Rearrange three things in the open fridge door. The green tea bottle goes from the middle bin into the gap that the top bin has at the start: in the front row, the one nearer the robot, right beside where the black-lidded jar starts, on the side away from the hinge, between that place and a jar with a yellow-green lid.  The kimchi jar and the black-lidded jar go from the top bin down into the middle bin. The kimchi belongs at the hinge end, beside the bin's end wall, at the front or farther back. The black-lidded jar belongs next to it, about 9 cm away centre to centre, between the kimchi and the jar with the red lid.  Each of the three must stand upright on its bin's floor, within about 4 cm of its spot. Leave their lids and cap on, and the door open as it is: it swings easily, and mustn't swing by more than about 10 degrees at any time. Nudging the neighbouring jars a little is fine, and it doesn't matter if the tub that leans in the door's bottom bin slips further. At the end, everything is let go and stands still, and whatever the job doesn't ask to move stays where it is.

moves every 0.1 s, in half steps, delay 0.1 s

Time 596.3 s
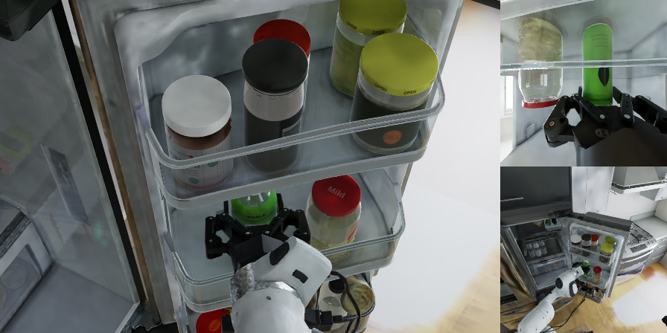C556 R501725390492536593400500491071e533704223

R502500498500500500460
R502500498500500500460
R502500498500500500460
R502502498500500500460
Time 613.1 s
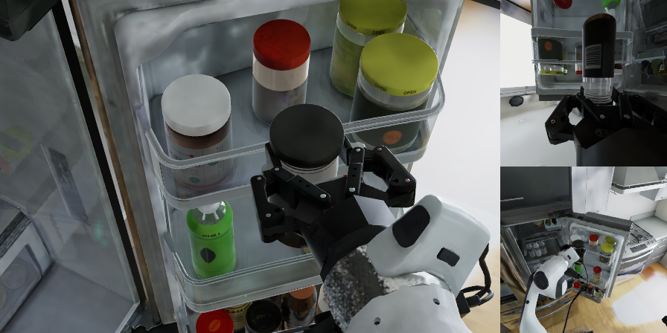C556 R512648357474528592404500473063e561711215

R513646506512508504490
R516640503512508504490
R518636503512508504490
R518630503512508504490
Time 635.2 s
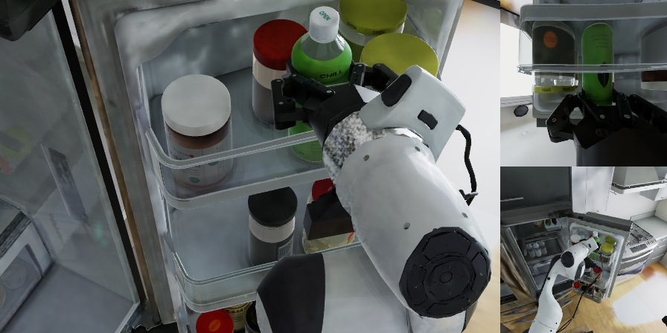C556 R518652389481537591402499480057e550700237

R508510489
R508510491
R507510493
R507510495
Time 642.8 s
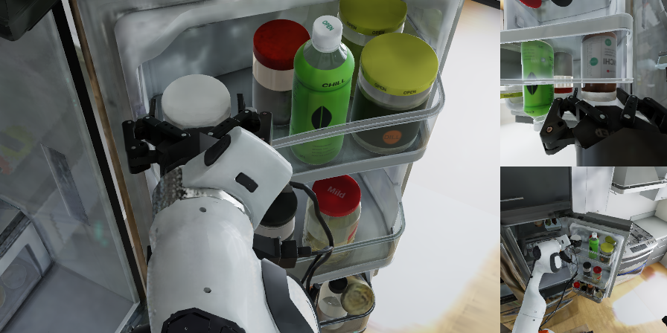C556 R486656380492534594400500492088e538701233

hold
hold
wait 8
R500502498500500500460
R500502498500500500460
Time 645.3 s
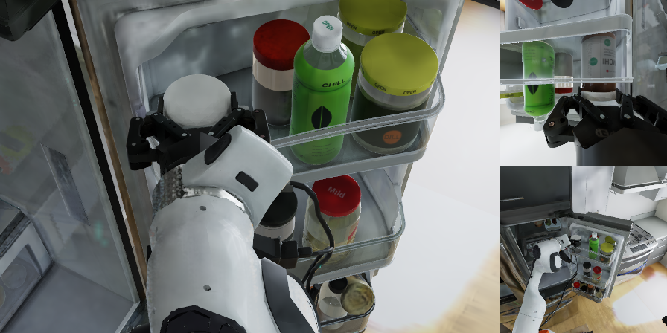C556 R486656380493536593400500492073e538700234

R499352506506496501490
R495334507506496499490
R491328503506494499490
R490328500508494499490
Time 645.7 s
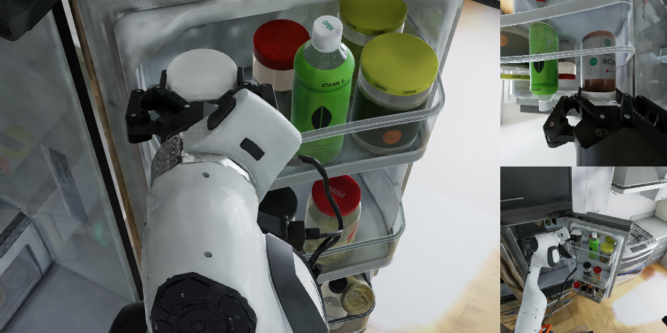C556 R488643378494537593400500494073e537699241

R501358470508494499490
R514390440508494501490
R526424407508494501490
R530446381508494499490
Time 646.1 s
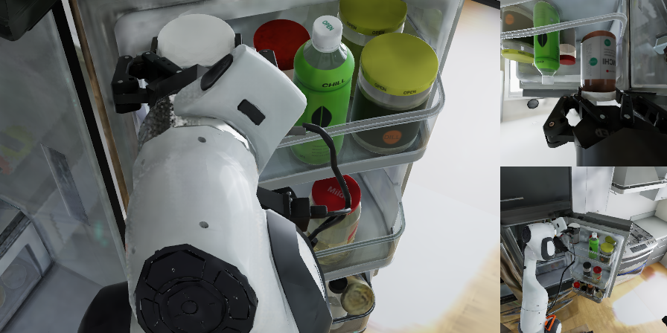C556 R489627372494537593400499494073e534699250

R531470363508494499490
R532492355506494499490
R528544379506494499490
R524588407508496499490
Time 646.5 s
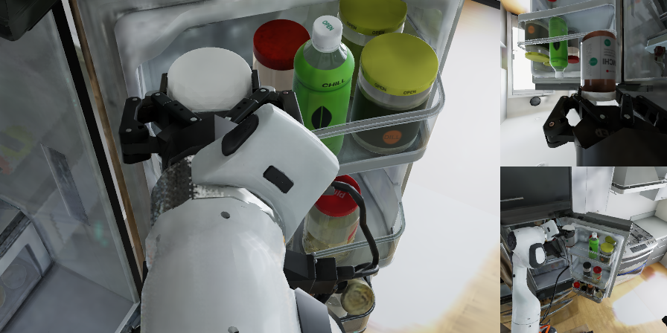C556 R493624354494536593400499494073e538700237

R514628450510496500490
R508654479512496502490
R503666494513496504490
R502668498513496504490
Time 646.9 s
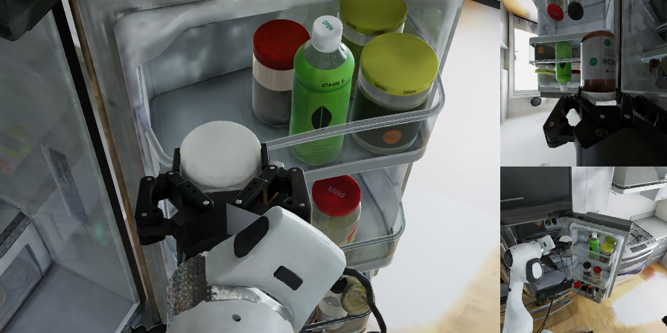C556 R494640349494535594400500493073e544705221

R505662495515496505490
R506654491517496505490
R506646489520498503490
R506640489520498503490
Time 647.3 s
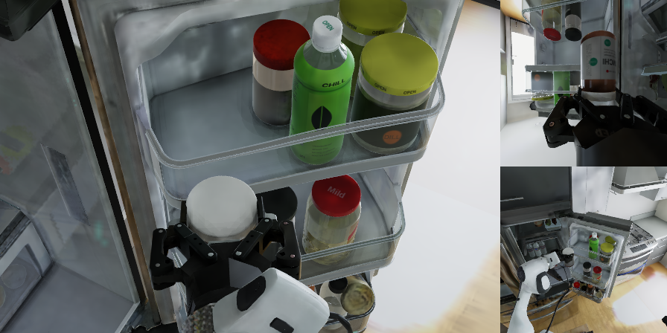C556 R493668352492533594400499492073e549713207

R508632489520498503490
R508624491522500504490
R510592491520502503490
R510566489520502503490
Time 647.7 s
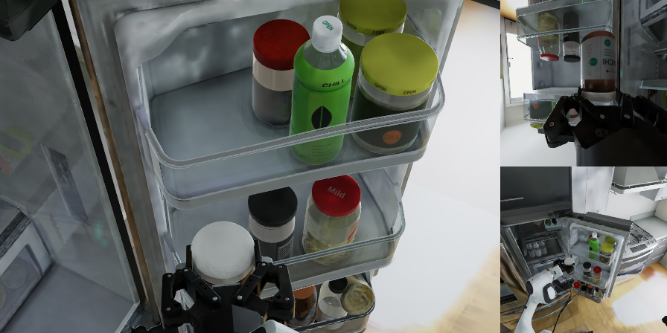C556 R492696353490530595400498490073e550720198

R510520488518502501490
R508484487516502501490
R508460489516502501490
R506450491516502503490
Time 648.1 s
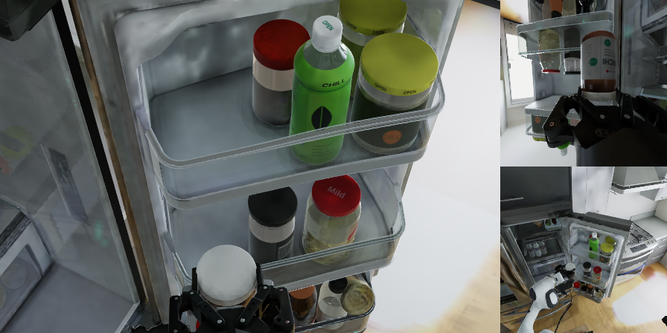C556 R493704353491529595400498491073e549724194

R503450492514502502490
R503452494514502500490
R503460494512502500490
R503470496508502499490
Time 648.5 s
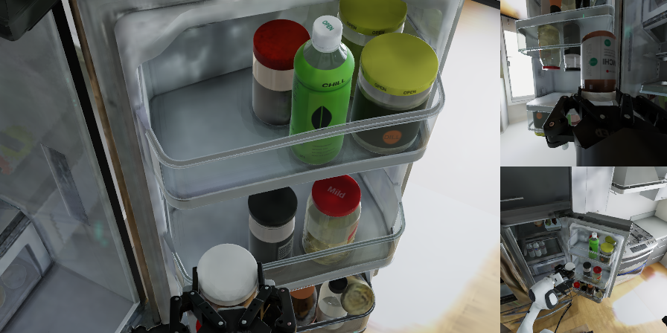C556 R493701352490525596400498491073e548725193

R500480500
R498490502
R497494504
R497500504
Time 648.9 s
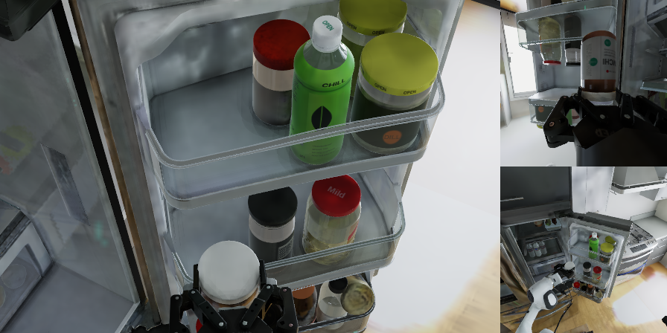C556 R494698351492522597400498492073e546726192

R497502506
R497502506
R497502504
R497502504
hold
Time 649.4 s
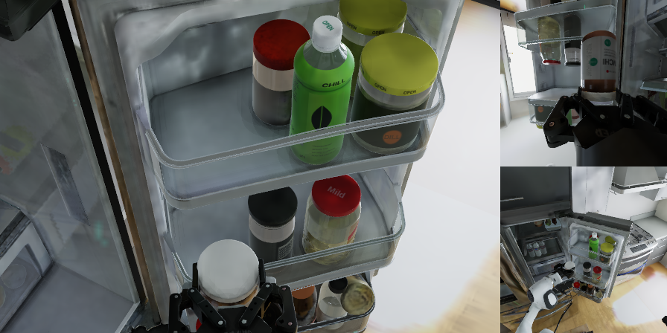C556 R493698352491522597400498492073e546725192

hold
hold
R494500523
R486500548
R477498575
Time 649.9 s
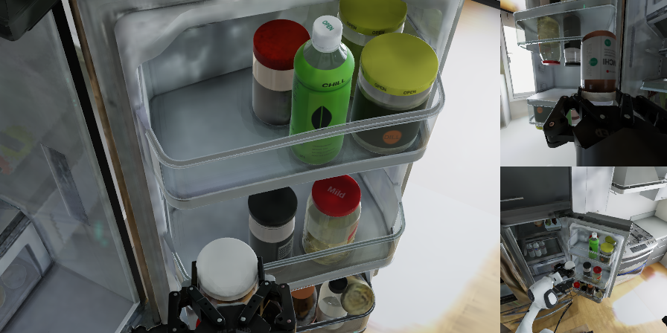C556 R493698353491523597400498491073e545723195

R472496597
R476496583
R475494587
R473492587500500500490
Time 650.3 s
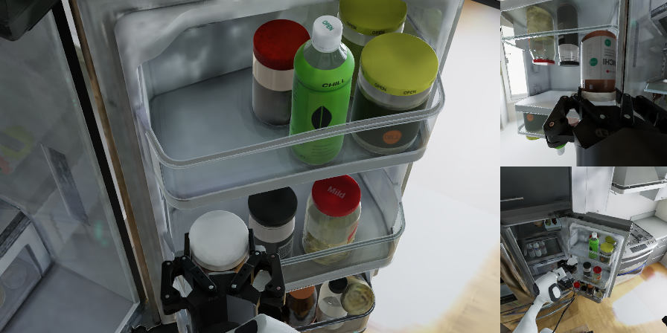C556 R490699363491523597400498491073e540717201

R479490565
R479496565
R481502566500500500490
R483526554496500499490
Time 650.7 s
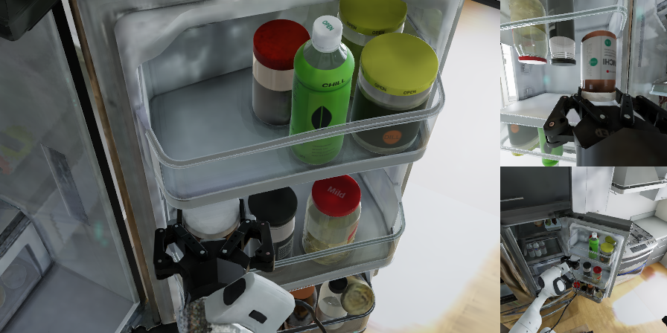C556 R487699374491525597400498491073e535711210

R487546542494500499490
R491562527492500499490
R493570515492500497490
R497576506492500497490
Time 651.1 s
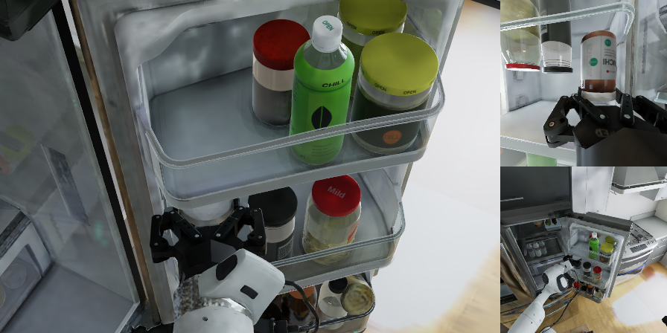C556 R485706381491529595400498492073e532707216

R502582500492500497490
R505562495
R507558493
R508550491
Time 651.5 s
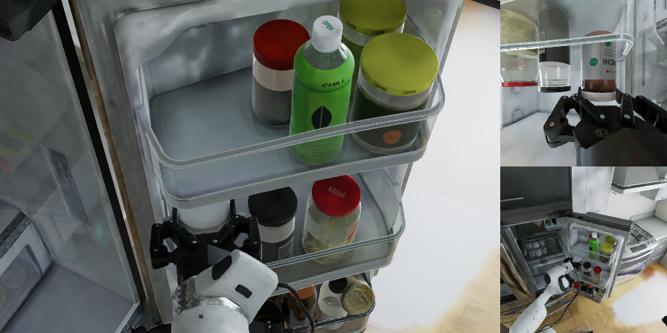C556 R484716382492534594400499491073e531706218

R508550489502500500490
R508546489
R510540488
R510532488500502498490
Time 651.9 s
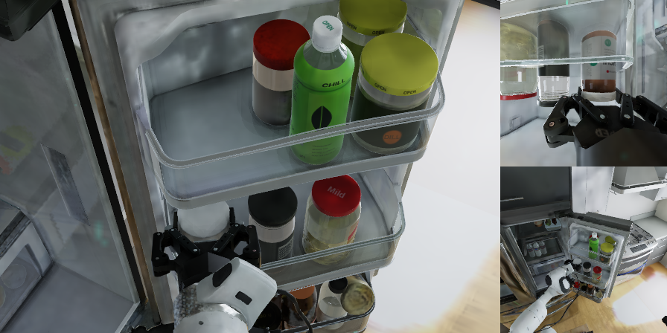C556 R484724383491535593400499491073e529707218

R510526488
R510524488
R510524489
R510524489
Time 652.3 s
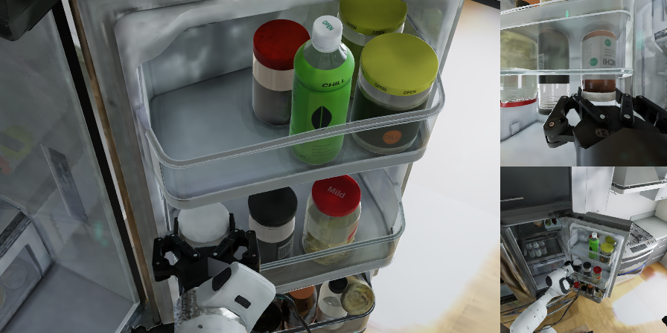C556 R484726383491536593400499491073e528707219

R512522490
R512516488
R512510488
R512506488
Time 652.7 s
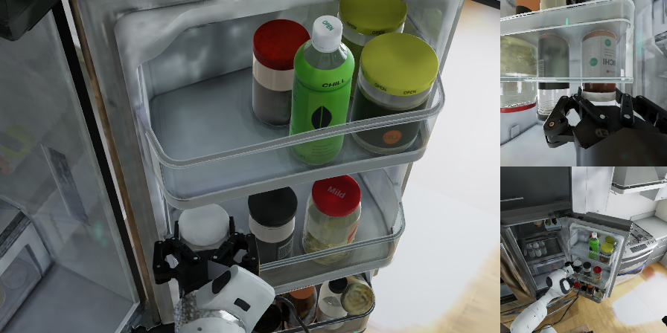C556 R484729383491536593400500491073e527707219

R510504488
R510504488
R512504488
R510504488
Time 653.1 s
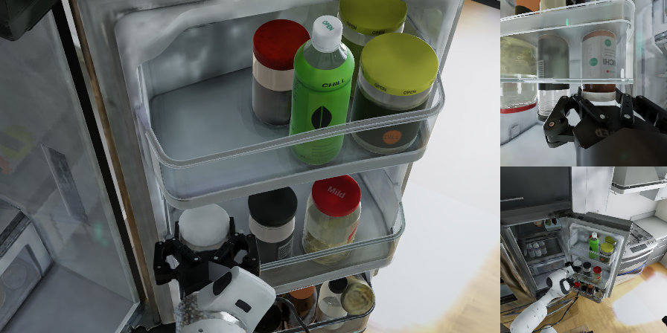C556 R484729383491535593400499491073e526707218

R508504489
R505504493
R502504498
hold
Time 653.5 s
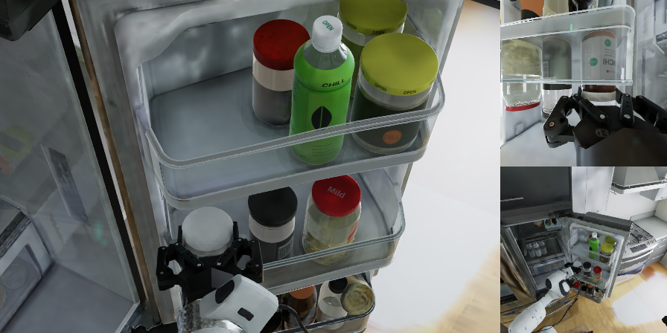C556 R485729381492534594400500492073e526708216

R499504504
R499502504
R499502504498498500514
R499502504498498500514
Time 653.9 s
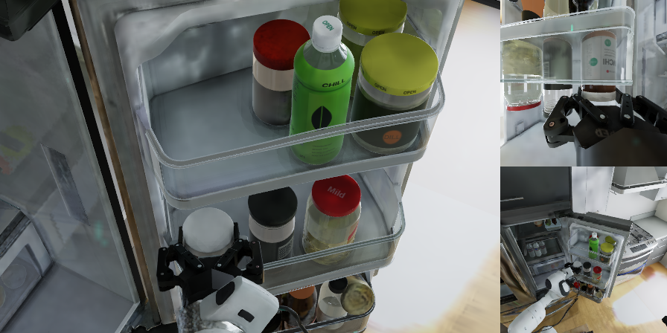C556 R485729381492534594400500492073e526708216

R499502504498498500514
R497504504498498500506
R497508504
R495508503
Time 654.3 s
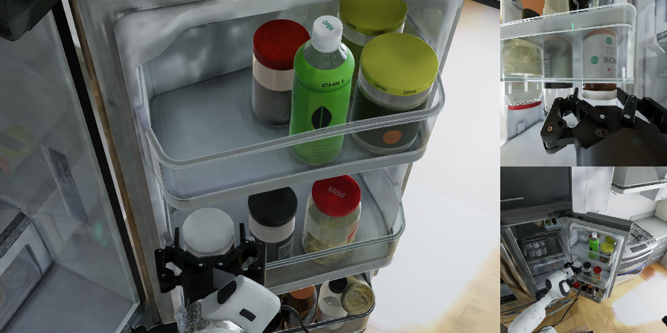C556 R486728381492534594400500492086e526708216

R495508503
R495508503
R496506501
R496502501
R496500499
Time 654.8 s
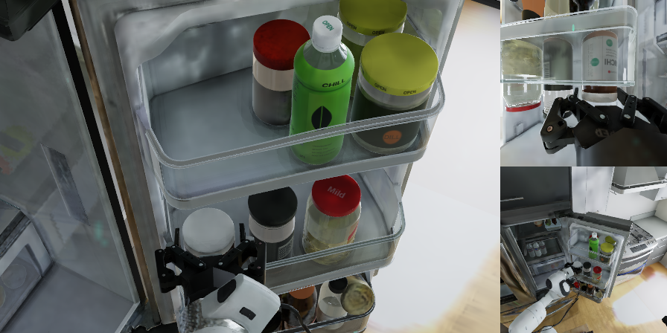C556 R485730381492535593400500491086e526708216

R500490478
R501482456
R508474428
R515472407
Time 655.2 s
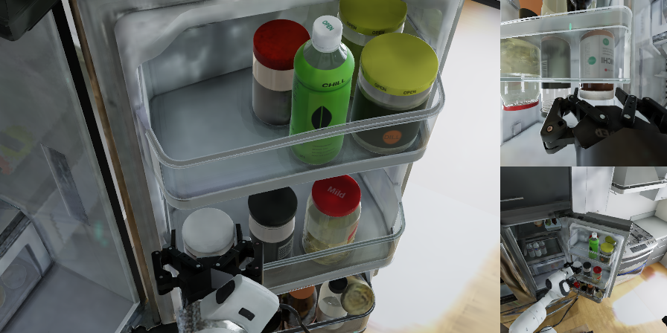C556 R484728380490534593401500489086e529708215

R524476391
R530484379500506500500
R535494386500506500500
R538500397500506500500
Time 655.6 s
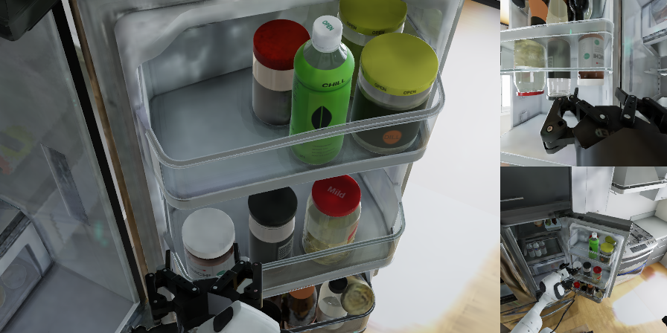C556 R484722366489534593401500489086e538714205

R535508427498506500500
R528512454498506500500
R523516473
R518518487
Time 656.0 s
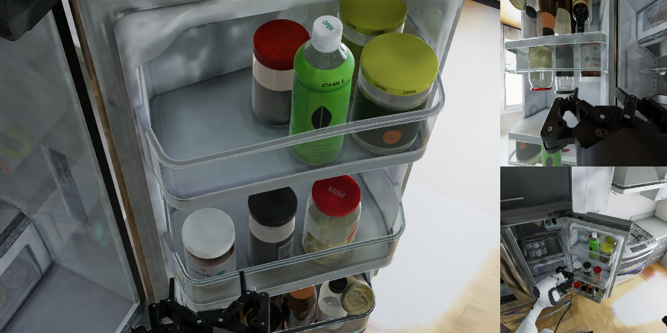C556 R486720358490534594401500489086e543720198

R516516490
R516514490
R514510490
R510504491
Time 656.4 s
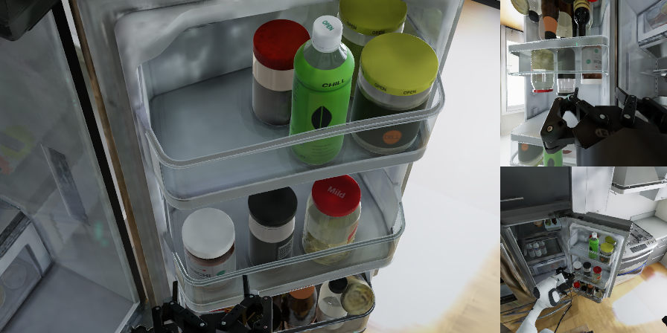C556 R487722358491535593400499490086e543721197

R507502493
R503500496
hold
hold
